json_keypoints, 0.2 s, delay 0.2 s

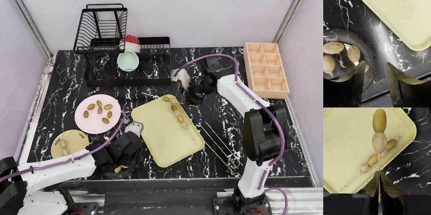R 383 -132 130, 20 64 -74, 96 -30 0, 2. L 186 73 68, 52 -31 -79, -37 -92 11, 35. Camera -151 -25 956, 53 -1 -85, -4 -100 -1
{"right": {"points": [358.5, -208.1, 219.7, 372.2, -128.4, 130.4, 392.9, -134.8, 130.4]}, "left": {"points": [123.5, 110.1, 163.1, 176.1, 47.7, 70.9, 196.8, 98.8, 64.8]}}

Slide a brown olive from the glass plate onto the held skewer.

{"right": {"points": [358.5, -208.1, 219.7, 373.0, -128.6, 130.4, 392.1, -134.5, 130.4]}, "left": {"points": [131.8, 125.7, 155.4, 198.2, 79.0, 62.7, 212.7, 133.2, 62.7]}}
